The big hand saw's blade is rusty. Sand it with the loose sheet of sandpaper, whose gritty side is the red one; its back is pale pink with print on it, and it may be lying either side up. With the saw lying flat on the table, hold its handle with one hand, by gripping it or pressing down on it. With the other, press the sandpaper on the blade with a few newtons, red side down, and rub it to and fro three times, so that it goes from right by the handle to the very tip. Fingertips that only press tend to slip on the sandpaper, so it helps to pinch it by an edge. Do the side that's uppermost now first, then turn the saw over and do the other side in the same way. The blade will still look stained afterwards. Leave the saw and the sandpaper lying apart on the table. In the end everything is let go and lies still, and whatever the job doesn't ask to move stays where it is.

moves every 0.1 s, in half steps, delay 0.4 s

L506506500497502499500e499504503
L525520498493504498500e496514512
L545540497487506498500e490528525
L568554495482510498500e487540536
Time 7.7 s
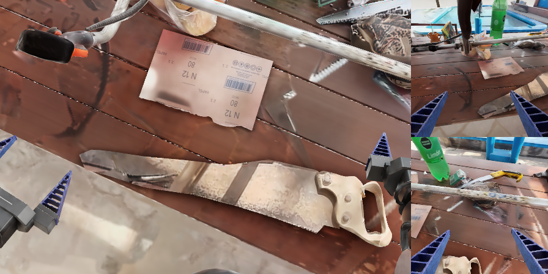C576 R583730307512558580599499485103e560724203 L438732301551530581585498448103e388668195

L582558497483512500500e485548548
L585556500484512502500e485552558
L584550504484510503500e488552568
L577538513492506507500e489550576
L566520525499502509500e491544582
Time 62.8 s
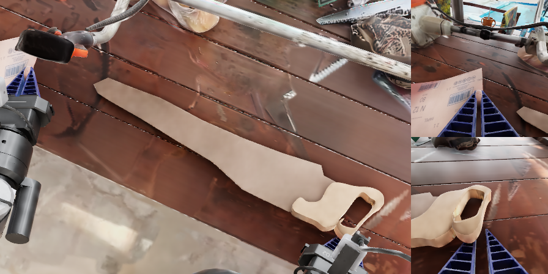C576 R567777274544557570586495450017e585714190 L423755345505534594600492498009e383689241

R487500470486506509500e491504486
R488502483492504507500
R492500488494502506500
R490502482492502507500
R492500484491502505500
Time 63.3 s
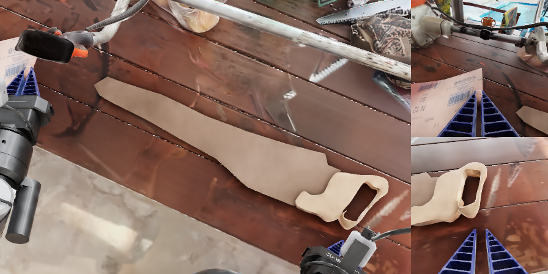C576 R564778269537571560585499448017e588712189 L423755345505534594600492498009e383689241

R493500487493502505500
R492498490495502504500
R492500490495502504500
R492502490495502504500
R492502490495502504500
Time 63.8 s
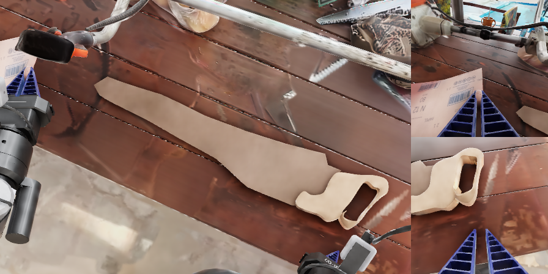C576 R562778265535577553584500446017e587713188 L423755345505534594600492498009e383689241

R492500490e490504489
R494500496e490504489
R495502498
hold
hold
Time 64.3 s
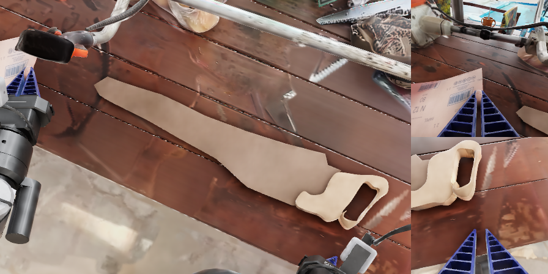C576 R561778263534580549583500444017e587713188 L423755345505534594600492498009e383689241

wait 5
R507464519495498504513
R515428537491496505513
R533430563497498503507
R538462561497500503500
R541478551496500501500e511494530
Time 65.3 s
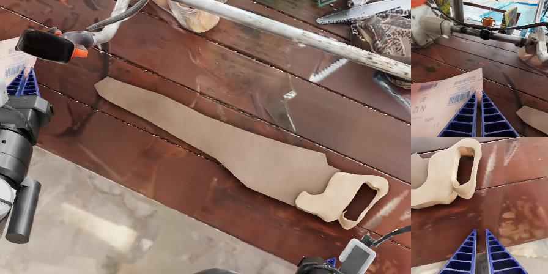C576 R560777262532582548583500445020e586713188 L423755345505534594600492498009e383689241

R536486542e507494521
R527494535501502502500
R523496528499500503500
R521496522
R517496519
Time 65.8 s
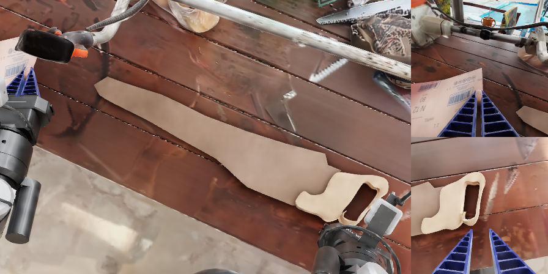C576 R567767274528585544585499447029e590712198 L423755345505534594600492498009e383689241

R514498516
R513498512
R510498511
R510498509
R510498511498500501500e514488514
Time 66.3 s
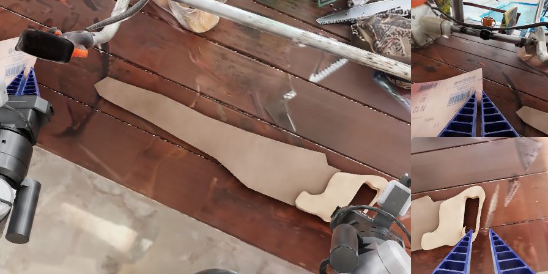C576 R571766280527586543585500447029e592711202 L423755345505534594600492498009e383689241

R510498511e516486516
R509498507
hold
hold
hold
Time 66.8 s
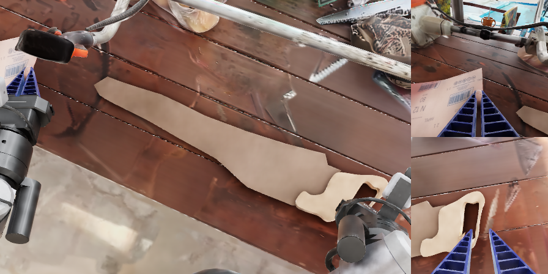C576 R573766283526587542584500446029e593709204 L423755345505534594600492498009e383689241

R499518498
R497532499
R496530495
R499526496
R500524500
R499520498
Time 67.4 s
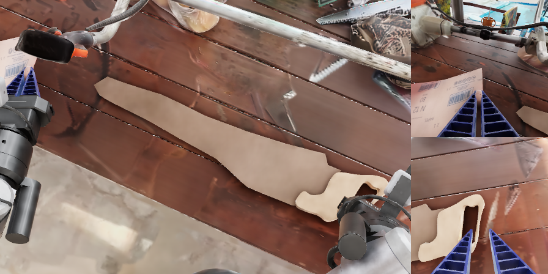C576 R574768283527586543585500447029e594709204 L423755345505534594600492498009e383689241

R497516499
R497514499
R497512499
R494508502500500500471
R491504505500500500471
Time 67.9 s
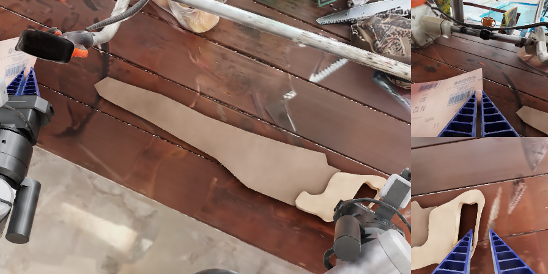C576 R574774283527587542585500447029e592710203 L423755345505534594600492498009e383689241

R493500505500500500484
R492498503500500500492
R496500501500500500493
R496500501500500500493
hold
